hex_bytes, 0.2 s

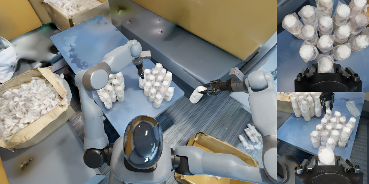R 372 830 457, -53 80 29, 48 0 88, 40. L 44 1006 666, 21 98 1, 4 0 -100, 40. Camera 1170, 1 88 47, 100 -1 0

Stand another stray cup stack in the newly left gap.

800800800800800800C387ED800853800800800C23
